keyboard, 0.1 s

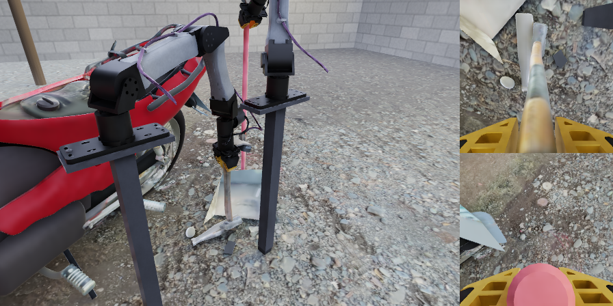R 69 72 1280, -31 70 64, 91 1 42, 23. L -12 520 868, 3 100 1, 59 -1 -80, 22. Camera 853, 0 47 88, 100 0 0

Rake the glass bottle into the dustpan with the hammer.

R> d1 s2 e1 x23 L> d7 f2 w6 x22
